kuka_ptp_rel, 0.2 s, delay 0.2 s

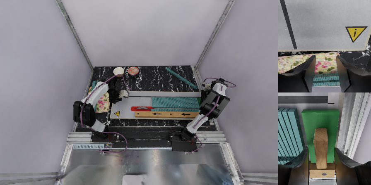R joints -37 105 78 -56 -6 -37, 269 -508 83, 17 -1 -98, 2 -100 1, 46. L joints -16 85 71 -71 15 74, 249 228 139, 1 -28 -96, -100 -1 -1, 41. Camera -219 7 979, 54 3 -84, 3 -100 -2

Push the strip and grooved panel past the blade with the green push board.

R: PTP_REL {A1 0.14, A2 0.41, A3 0.77, A4 -0.98, A5 -0.02, A6 0.14}
R: GRIP(23.8)
